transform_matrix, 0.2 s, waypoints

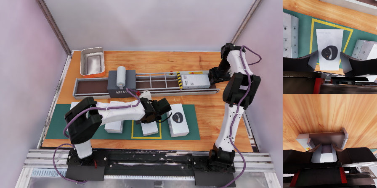R 469 -366 44, -1 -6 -100, -100 -7 1, 36. L 214 17 50, 50 8 -86, 25 -97 5, 79. Camera -111 20 855, 50 4 -86, 5 -100 -2
right matrix: 0.066 -0.998 -0.008 0.469 -0.996 -0.065 -0.062 -0.366 0.062 0.012 -0.998 0.044; gripper: 0.036
left matrix: 0.830 0.249 0.499 0.214 0.241 -0.967 0.082 0.017 0.503 0.053 -0.863 0.050; gripper: 0.079

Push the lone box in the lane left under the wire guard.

right matrix: 0.078 -0.997 0.005 0.462 -0.995 -0.078 -0.062 -0.285 0.062 0.000 -0.998 0.054
left matrix: 0.868 0.148 0.475 0.217 0.275 -0.939 -0.209 -0.002 0.414 0.312 -0.855 0.095; gripper: 0.067
